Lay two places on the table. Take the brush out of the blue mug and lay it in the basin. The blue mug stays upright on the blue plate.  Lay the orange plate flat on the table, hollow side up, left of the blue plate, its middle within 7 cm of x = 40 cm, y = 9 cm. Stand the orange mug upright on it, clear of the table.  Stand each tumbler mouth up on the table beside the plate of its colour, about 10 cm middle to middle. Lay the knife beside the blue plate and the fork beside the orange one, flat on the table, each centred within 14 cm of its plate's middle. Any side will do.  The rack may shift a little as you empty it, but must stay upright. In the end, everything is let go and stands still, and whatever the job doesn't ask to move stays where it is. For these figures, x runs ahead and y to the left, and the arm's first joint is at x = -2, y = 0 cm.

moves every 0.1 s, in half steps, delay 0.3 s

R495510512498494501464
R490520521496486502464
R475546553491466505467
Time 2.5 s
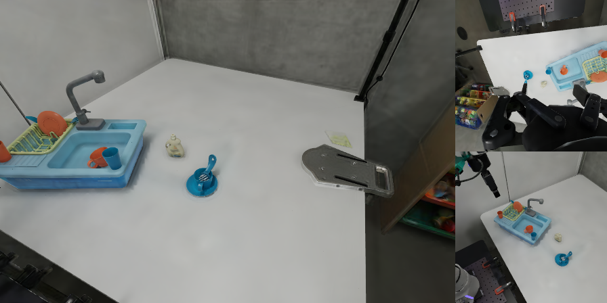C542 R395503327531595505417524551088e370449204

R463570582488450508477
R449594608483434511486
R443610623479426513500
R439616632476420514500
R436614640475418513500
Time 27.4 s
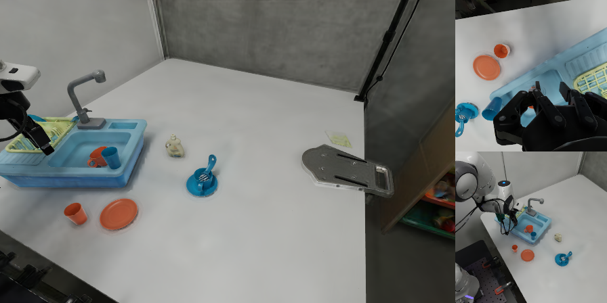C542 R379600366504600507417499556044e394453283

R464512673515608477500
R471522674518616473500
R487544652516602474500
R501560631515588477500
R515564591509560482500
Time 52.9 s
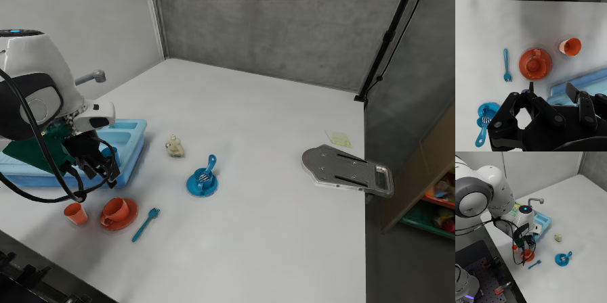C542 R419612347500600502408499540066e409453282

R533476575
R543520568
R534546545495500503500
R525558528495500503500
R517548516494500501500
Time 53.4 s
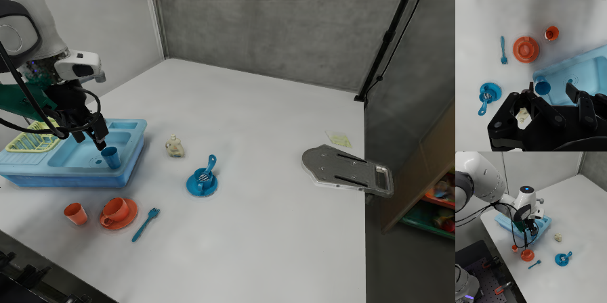C542 R417593359501600503408500540066e404447273

R512532514
R513518516
R512512514
R511510512
R510510511
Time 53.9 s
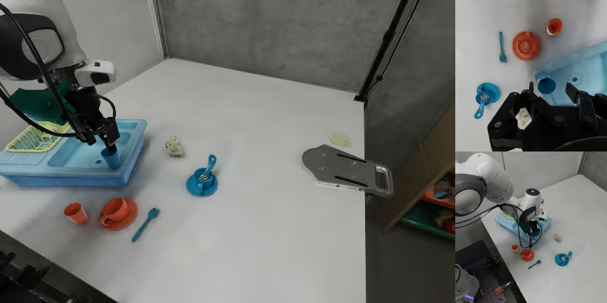C542 R419599362499600500409499541066e407451279

R509510509
R507508505
R504506503
hold
hold
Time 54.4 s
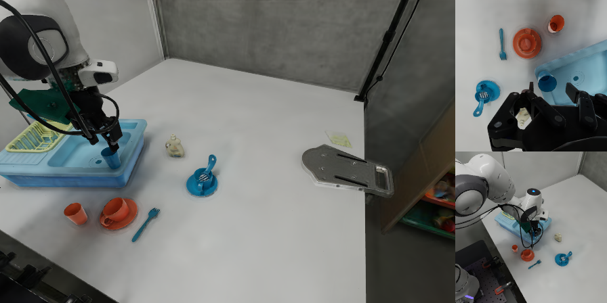C542 R420600363500600500408500539066e408452280

R497496499
R496496497
R496496497
R496496497
R496496497
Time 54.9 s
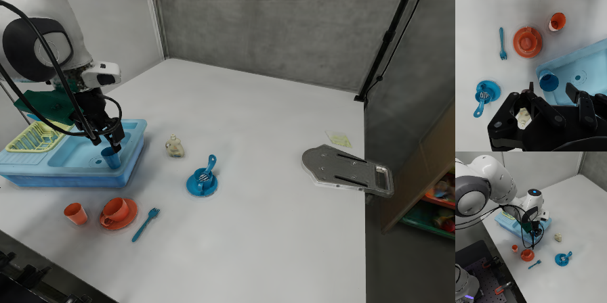C542 R421601364500600500409500540066e409453281

R498496496
R500496496
R500496496
R500496496
R501504497
R501510497
R498530496
R498548496
R496560497
R498566501
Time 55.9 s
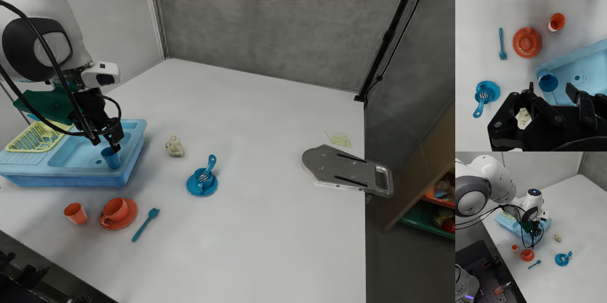C542 R421601364500600500409500540066e409453282

R501554506
R505542509
R505528513
R505518515
R505514515
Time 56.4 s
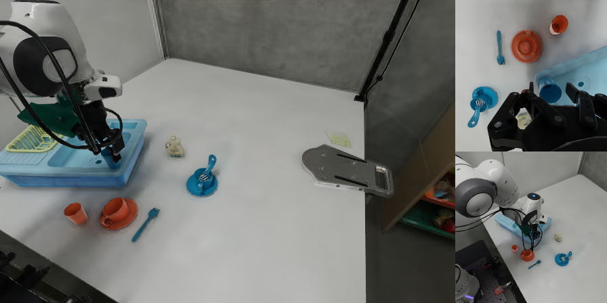C542 R420608362499600498409500540066e410456285

R505514515
R505514513
R505514513
R504514512
R502510508
R500506504
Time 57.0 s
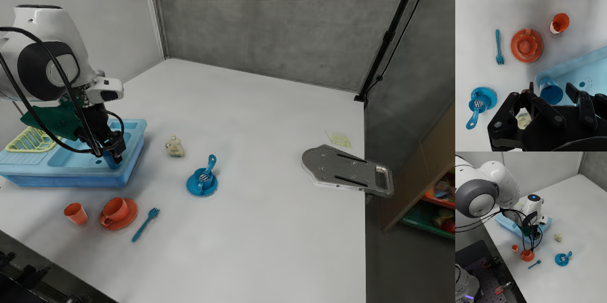C542 R420609362499600499409500540066e411457286

hold
hold
hold
hold
hold
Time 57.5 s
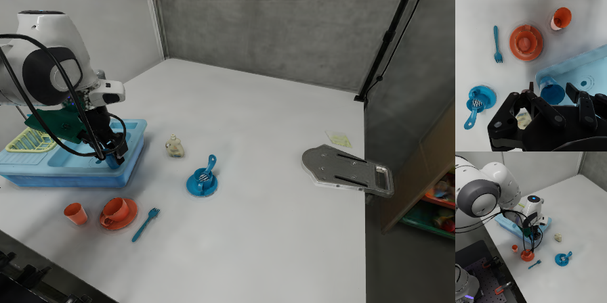C542 R420611363500600500409500540066e411458288

hold
R499498498500500500460
R499498498500500500460
R499498498500500500460
R499498498500500500460
R499488498500500500460
R499478498500500500460
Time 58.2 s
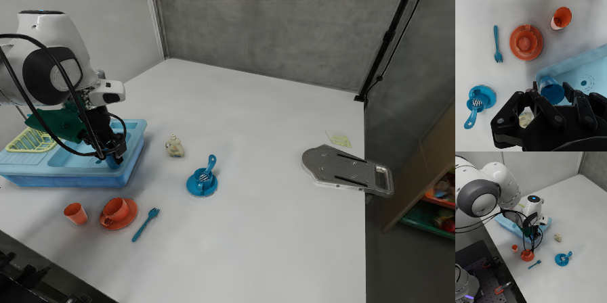C542 R420611364500600500409500540049e411458288

R507454496500500500460
R512430492500500500460
R540436482
R563450470
R592496465
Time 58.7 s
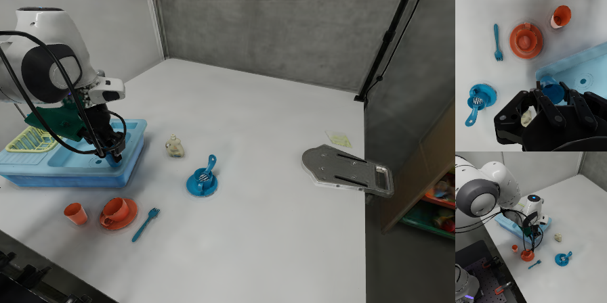C542 R421609365500600501409500540041e411457287

R609538463496498504490
R615576471496496506490
R615602489496496506490
R602618507498496505490
R590626519500496504490
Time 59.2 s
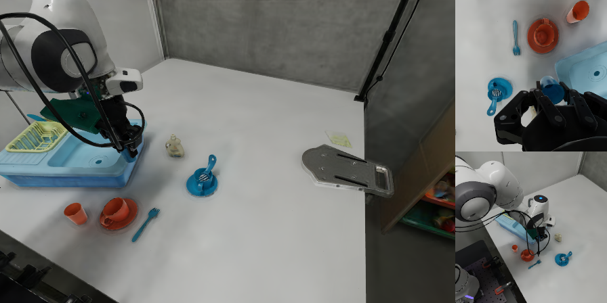C542 R436605361502600501409502542041e414456283

R561622523502494504490
R539616520502494504490
R521594519502494504490
R512576514502494504490
R509550513501494502490
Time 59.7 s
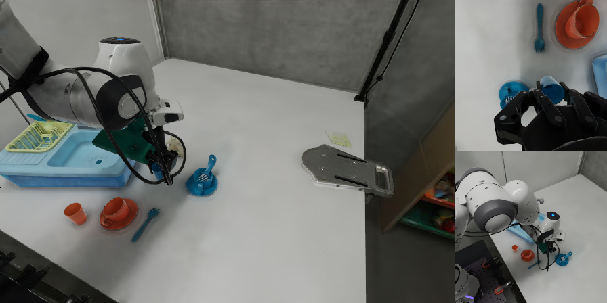C542 R453623360501600499410501543041e425468291

R507532510
R508518507
R507512505
R506510504
R504510503
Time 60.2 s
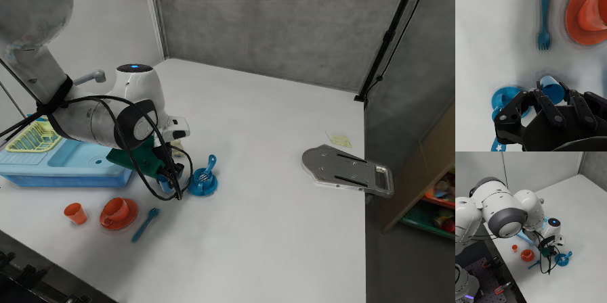C542 R454634361500600499409500542041e429477297

R504510503
R504510503
R503508501
R503506501
R503504501
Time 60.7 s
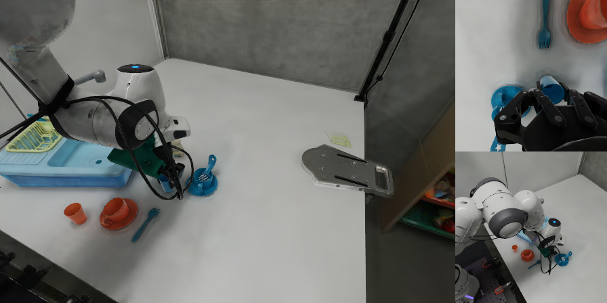C542 R455635361500600499409500541041e429477297

hold
hold
hold
hold
hold
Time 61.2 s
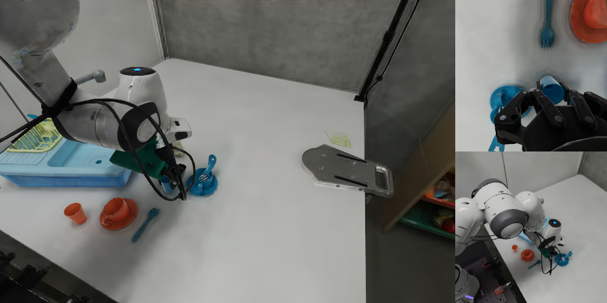C542 R455636362500600500408500540041e430478297

R496498500
R496498500
R496498500
R496498500
R496498500501502502522
R497498499501502502522
R497486499501502502522
R499476498500500500515
R499444498500500500506
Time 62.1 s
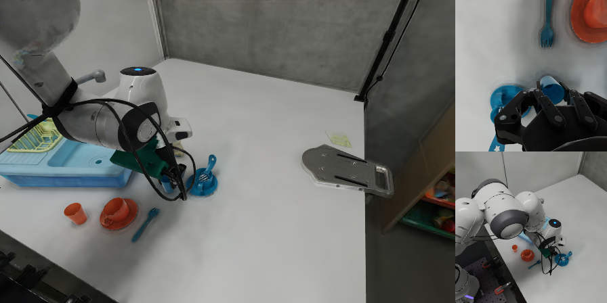C542 R455636362500600500408500540044e430478297

R500414496
R511386495504504496489
R521370489508510494489
R552376492520520486492
R576388495528532479500
